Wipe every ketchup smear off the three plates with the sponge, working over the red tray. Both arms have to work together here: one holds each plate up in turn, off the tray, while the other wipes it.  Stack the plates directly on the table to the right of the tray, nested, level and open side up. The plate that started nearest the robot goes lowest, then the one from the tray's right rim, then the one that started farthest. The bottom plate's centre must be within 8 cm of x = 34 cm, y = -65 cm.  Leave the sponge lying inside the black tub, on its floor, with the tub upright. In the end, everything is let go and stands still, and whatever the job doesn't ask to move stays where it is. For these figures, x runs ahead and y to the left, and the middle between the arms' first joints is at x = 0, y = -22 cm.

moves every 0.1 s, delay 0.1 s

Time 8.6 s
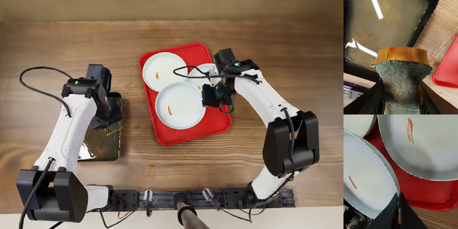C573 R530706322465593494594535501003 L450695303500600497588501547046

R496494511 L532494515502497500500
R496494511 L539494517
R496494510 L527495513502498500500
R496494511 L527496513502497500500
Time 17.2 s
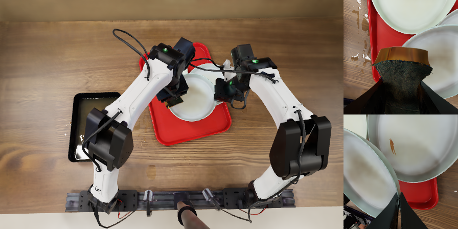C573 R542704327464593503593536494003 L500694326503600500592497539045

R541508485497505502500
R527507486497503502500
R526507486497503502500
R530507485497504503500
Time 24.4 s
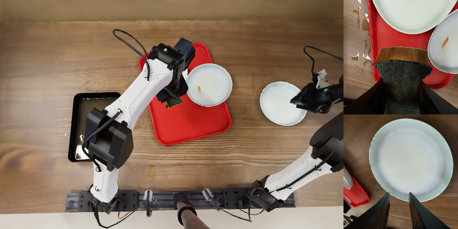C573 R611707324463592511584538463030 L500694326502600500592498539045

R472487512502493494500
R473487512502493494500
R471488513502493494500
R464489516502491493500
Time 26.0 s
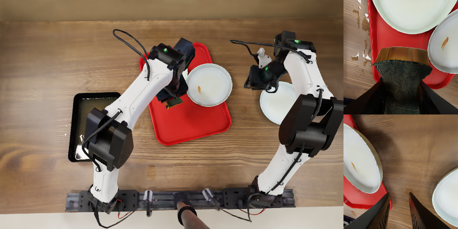C573 R572706340471596501596529493030 L500694326502600500592498539045

R480496515503494496500
R484495512502496496500
R489494512502497496500
R490494511502497496500
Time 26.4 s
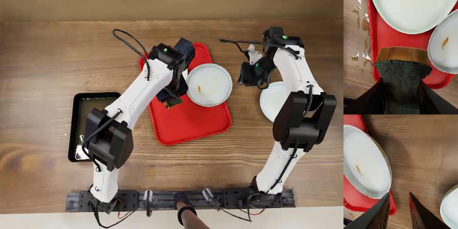C573 R566707344473596500596527498030 L500694326502600500592498539045

R491495509502497496500
R491495507502497497500
R491495507502497497500
R491495508502497497500
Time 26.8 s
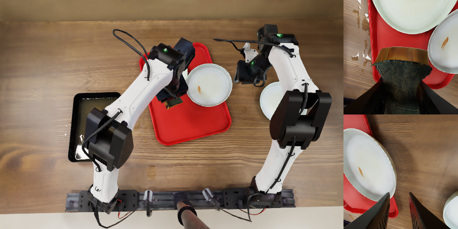C573 R563707346474597500597526501030 L500694326502600500592498539045

R493495507502497497500
R495495505501498497500
R498494504501499497500
R498494505502499497500
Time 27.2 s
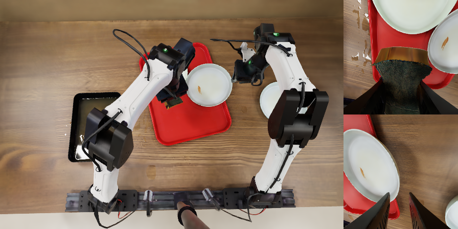C573 R562707346475597500597525502030 L500694326502600500592498539045

R498494505502499497500
R498494504502499498500
R498495503
R500497502
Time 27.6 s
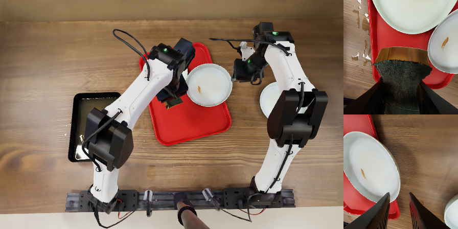C573 R561707347476597501597524503030 L500694326502600500592498539045

R500497501
hold
hold
hold
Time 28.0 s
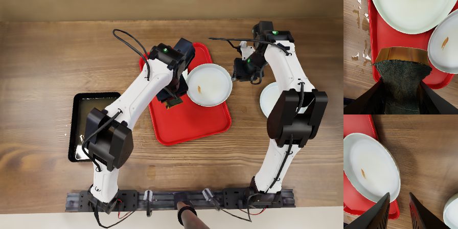C573 R561706347477597501597523503030 L500694326502600500592498539045

hold
R499505500
R497510501499500499500
R495521500
R493531500
R495532497497500500500
R497529492495500500500
R498521493496500500500
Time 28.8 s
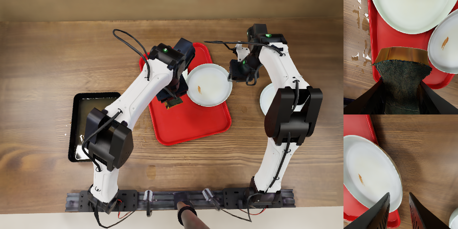C573 R559712349477597501597522504030 L500694326502600500592498539045

R499516494
R499513494498500500495
R500513494498500500495
R500512493497500500492
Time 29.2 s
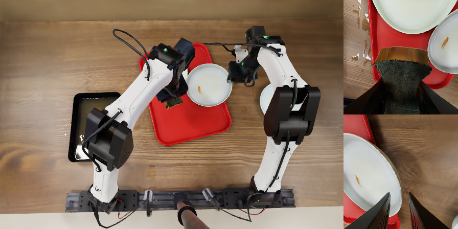C573 R559714349478597501597522504028 L500694326502600500592498539045

R500510494498500500492
R500510494498500500492
R500508495498500500492
R500505497499500500492
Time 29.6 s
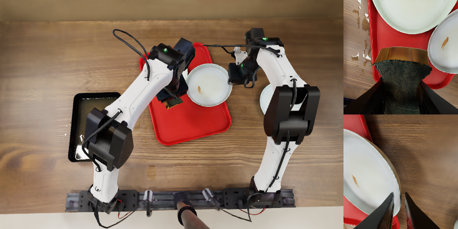C573 R559715348478597500597522504016 L500694326502600500592498539045

R500503499499500500494
R500502499499500500495
R500500500500500500495
R500499500500500500495
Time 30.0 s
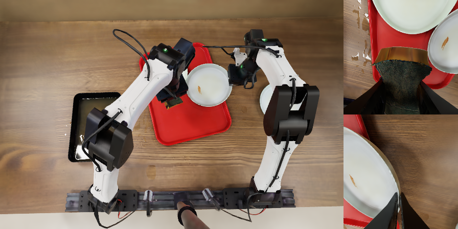C573 R559717347478597499597522503003 L500694326502600500592498539045

hold
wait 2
R501491500500500500506
R502484500
R503469501
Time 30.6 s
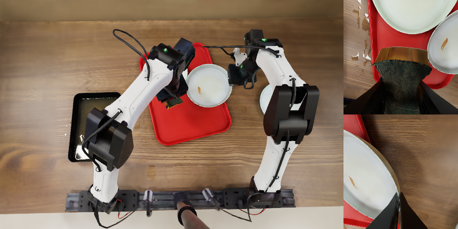C573 R559716346478597497597522503003 L500694326502600500592498539045

R504454505504500500500
R493455501506500502500
R481460494507500504500
R480466493506500504500
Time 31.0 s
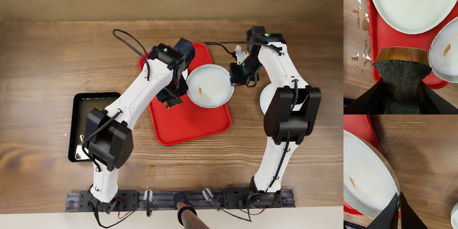C573 R558709344478597495598522503003 L500694326502600500592498539045

R472475486504501506500
R468484480502501507500
R469488480502502507500
R465486482503502508500
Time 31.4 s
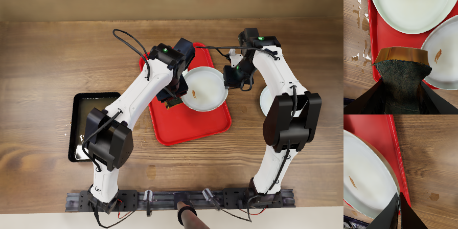C573 R549708338476597494597524504003 L500694326502600500592498539045

R464485482503502508500
R467485483503502508500
R469485485503502508500
R474485487503502508500
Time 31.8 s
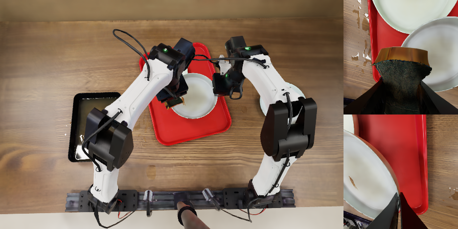C573 R541708332473596494596527504003 L500694326502600500592498539045

R476485488503502507500
R479485490503502507500
R482485493503502506500
R486485496503502506500
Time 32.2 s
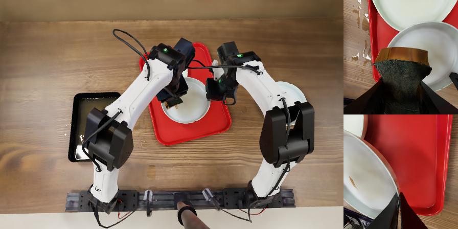C573 R535708328470595494595530503003 L500694326502600500592498539045

R487485497503501506500
R488485497503501506500
R487485496504501506500
R487485496504500506500
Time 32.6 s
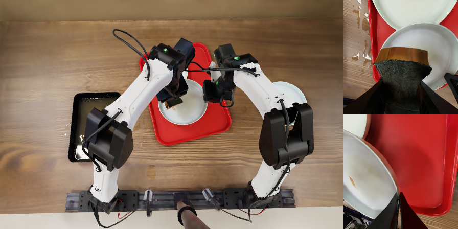C573 R532709327469595494595531501003 L500694326502600500592498539045

R487484496503500505500
R490485498503500505500
R492485500504501505500
R495485501504501505500
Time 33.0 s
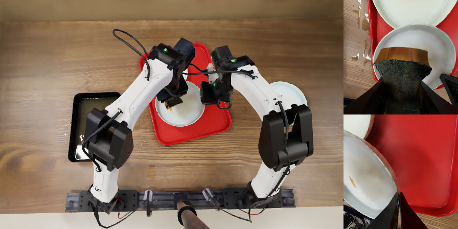C573 R530709325468595493595532501003 L500694326502600500592498539045

R495484501504500505500
R495484501504500505500
R495484501504500504500
R496487501503500504500
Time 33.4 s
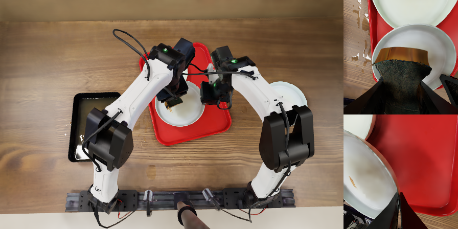C573 R529707325466594495594534502003 L500694326502600500592498539045

R497493501
R498498501
hold
hold
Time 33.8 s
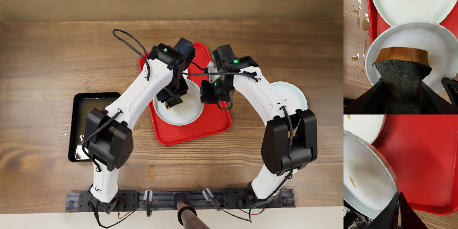C573 R528705325464593496593536502003 L500694326502600500592498539045

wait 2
L501504501500502500500
L501508502
L501517503499505501500
L502526505499508502500
L501529504498508502500
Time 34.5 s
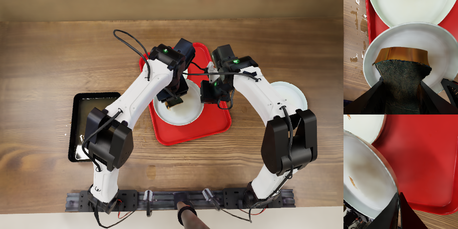C573 R528705325464593496593536502003 L501696327503600502593496537045

L499531501497507503500
L498529499498505503500
L498526500498503502500
L497521494497502502500
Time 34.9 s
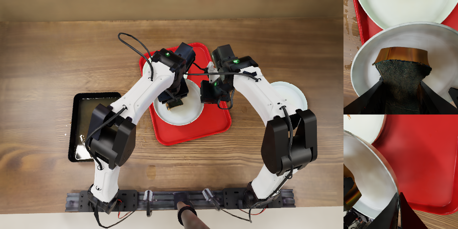C573 R528705325464593496593536502003 L501702327503600501594497533045

L496516488496502501500
L499513481496501501500
L502508475497501501500
R498499500 L508503475499501501500
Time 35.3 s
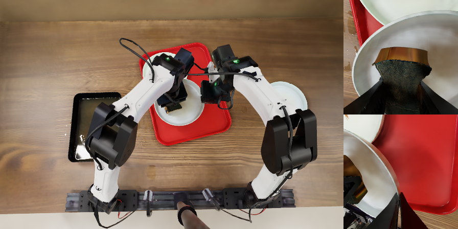C573 R529705325465594497594535502003 L500707324502600499595499532045

R498498500 L514502477501501501500
R498499500 L507502489503500501500
R498498500 L498502498503499501500
R497498500 L491501510
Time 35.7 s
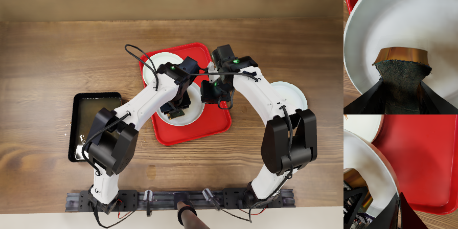C573 R529705325466594497594534502003 L502707319501600500595499531045

R497498500 L489500518
R497498500 L491500524500500500500
R498499500 L496501529499500500500
L498505515498501500500
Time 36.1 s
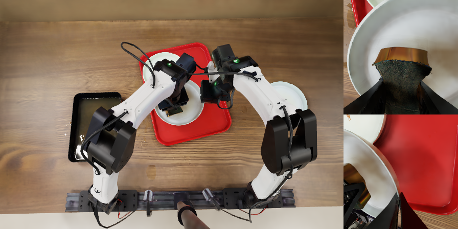C573 R528705326464593497593536502003 L500706324501600501595499532045

L499507501497501499500
L502506488497501499500
L504507479497501499500
L508504477499501500500
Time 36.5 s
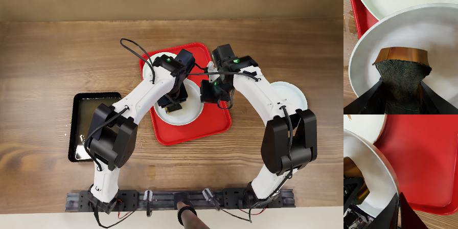C573 R528705326464593497593536502003 L500706324501600500595499532045

L513502477500501501500
L511496484
L506491491
L501477497
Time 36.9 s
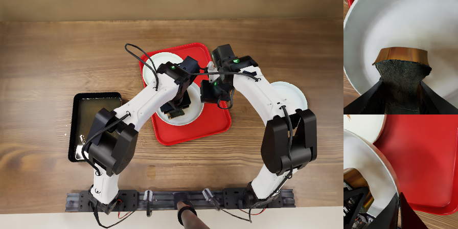C573 R528705326464593497593536502003 L502706319500600500595500531045

L500463500
R502501500 L503461506502499497500
R504502501501500497500 L505464509504499495500
R504502501501500497500 L505475508504499495500
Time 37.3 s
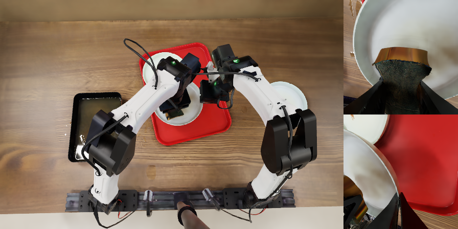C573 R527704325462592496592538502003 L501700317497600496595504531045

R504502501501500497500 L505482506504500496500
R504502501 L504485506504500496500
R503502500 L504485506504500496500
R502501500 L504485505504499496500
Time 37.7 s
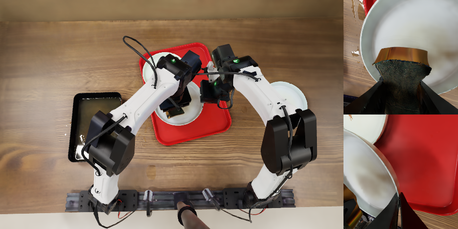C573 R528705325464593497593537502003 L501698318498600497595503531045

L504485505504499496500
L503487505503499497500
L502491504502500498500
L500497501
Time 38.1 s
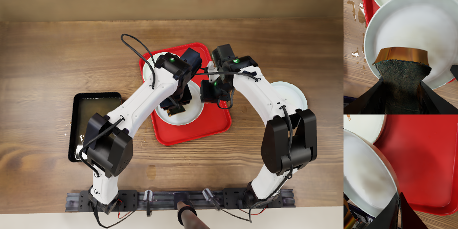C573 R528705326465593497593536502003 L502694319501600501595499531045

hold
hold
R507500498500501500500 L493501499
R515500498500503501500 L487501497
R528501496500505501500 L479501495
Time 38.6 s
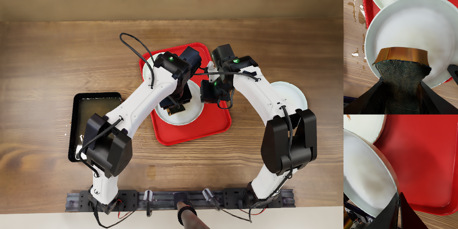C573 R529705325465593497593535502003 L502694320501600501595499532045

R539500495500506501500 L472504491
R539498495501506502500 L474507491
R538498495501505502500 L479509492498502501500
R539499494501505503500 L484510493498503501500
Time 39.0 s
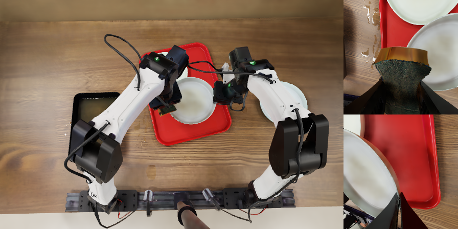C573 R541706325465594500593535493003 L494692318502600501594498534045

R540499493501505503500 L486510493498503502500
R540499492500504503500 L491509494498503502500
R538498492500504503500 L495509495498503501500
R538499491500504504500 L497509496498502501500
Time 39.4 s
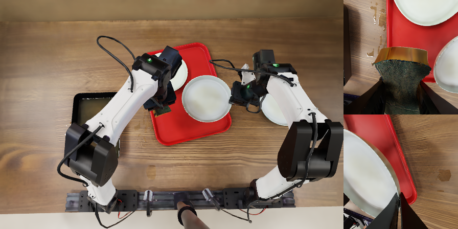C573 R558706325465593505592536484003 L490692318502600501594498533045

R538500489500504504500 L497510496498502501500
R538499490500504504500 L498509496498502502500
R536499490500504504500 L498509495498502502500
R536499491501504504500 L498508496
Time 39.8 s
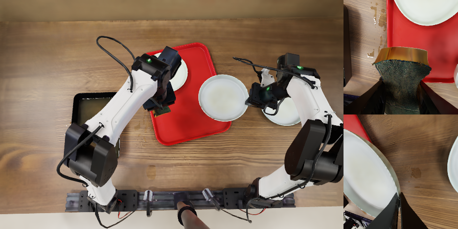C573 R572706323464593508590537476003 L490693317501600500595499532045

R537499492501504504500 L499506498
R537500493501504504500 L500503499
R538500496501504504500
R539501499501504504500
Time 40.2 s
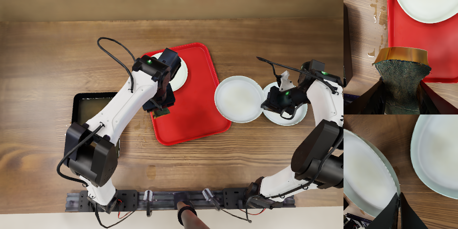C573 R586706320464593511587538469003 L489694317501600500595499531045

R540501500501504504500
R540501500501504504500
R540501500501504504500
R540501500502505504500
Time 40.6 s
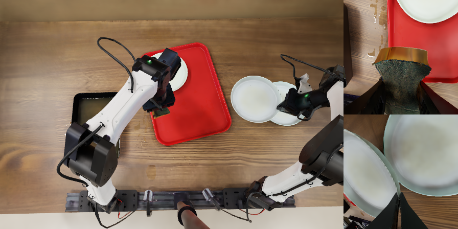C573 R599706318464592513584538463003 L489694317501600500595499531045

R540502500502505504500
R540502500502505505500
R540502500502505505500
R539505500502505504500
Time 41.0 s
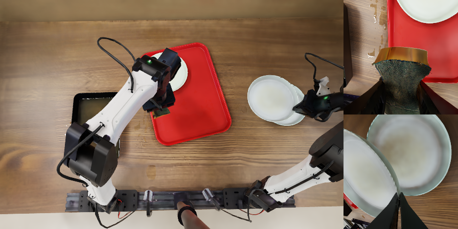C573 R613707317464592516580540456003 L489694317501600500595499531045

R534507500502505504500
R527507501501503504500
R518512501501502504500
R512515502502501504500
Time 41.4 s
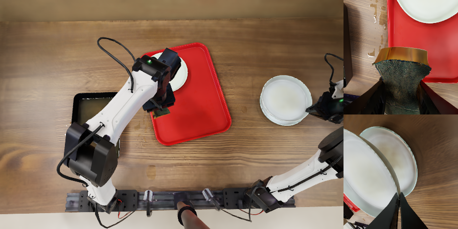C573 R626709316464591519577541451003 L489694317501600500595499531045

R508516502502501503500
R507514503502501503500
R504510502501501503500
R502511502501500504500
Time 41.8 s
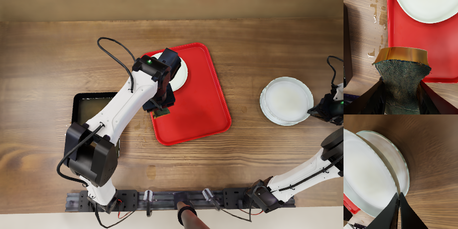C573 R628712316464591519576541450003 L489694317501600500595499531045

R501512502502500503500
R501514502502500503500
R499514501501500504500
R496516498500500505500
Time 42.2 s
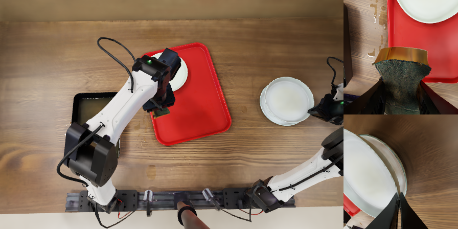C573 R629713317465591520577541450003 L489694317501600500595499531045

R495515498500500505500
R495513497500500505500
R494511497500500505500
R494511497499500505500
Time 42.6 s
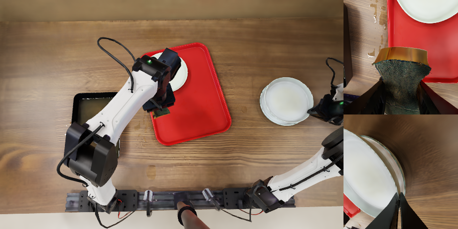C573 R629715317465591521577540451003 L489694317501600499595499531045

R494510497499500506500
R495510497500500505500
R496508498500500504500
R496504498500500503500
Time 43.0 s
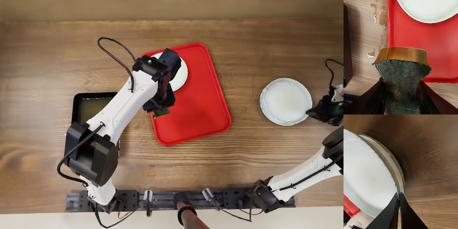C573 R629717317463591520576542450003 L489694317501600499595500531045

R498501500
hold
hold
hold
